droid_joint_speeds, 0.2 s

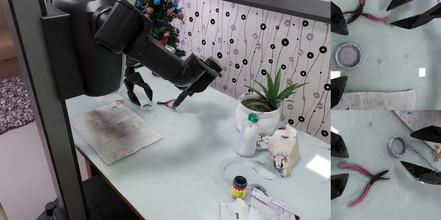R joints -53 -12 69 -52 3 -7 75, 409 42 29, -34 47 -81, 82 57 -1, 27. L joints 14 49 -18 -114 2 18 -51, 294 137 30, 11 -70 -70, -99 -16 0, 70. Camera -358 -986 803, 48 70 -53, 82 -57 0

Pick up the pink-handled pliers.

[-0.06, 0.10, 0.05, 0.21, -0.02, -0.12, 0.04, 0.71, 0.01, 0.03, -0.01, -0.01, -0.02, -0.02, -0.01, 0.24]
